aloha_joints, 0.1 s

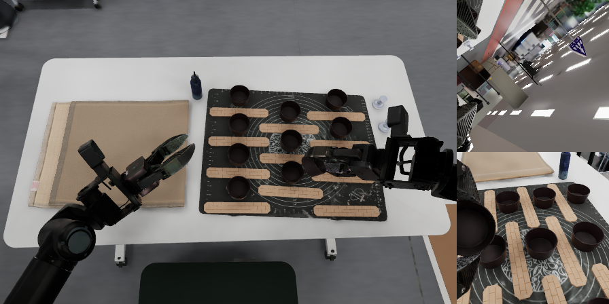R joints -15 -59 17 -90 -131 60 -27, 424 -234 117, 29 63 -72, -18 -70 -69, 61. L joints 3 33 -18 -103 73 14 -36, 444 55 214, 55 -81 19, -63 -26 73, 79. Camera 152 -1 854, 38 -3 -93, -2 -100 2
[0.061, 0.573, -0.317, -1.796, 1.272, 0.236, -0.631, 0.84, -0.264, -1.023, 0.300, -1.566, -2.284, 1.053, -0.480, 0.66]

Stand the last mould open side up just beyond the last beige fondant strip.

[0.061, 0.573, -0.317, -1.796, 1.273, 0.236, -0.632, 0.85, -0.155, -1.097, 0.233, -1.699, -2.182, 0.991, -0.477, 0.54]
